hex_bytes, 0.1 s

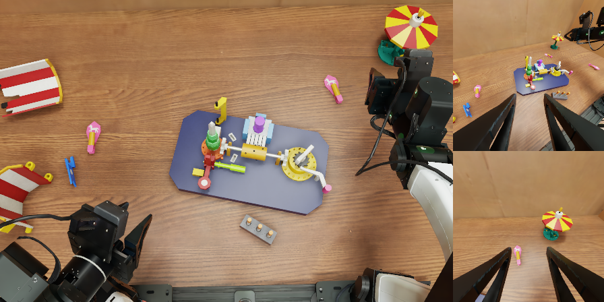R 324 682 406, 1 41 91, 100 1 -1, 54. L -149 618 106, 43 45 78, 89 -7 -45, 43. Camera 886, 0 94 33, 100 0 0

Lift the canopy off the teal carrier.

80E8528B278480F8365808017F8801810805810870
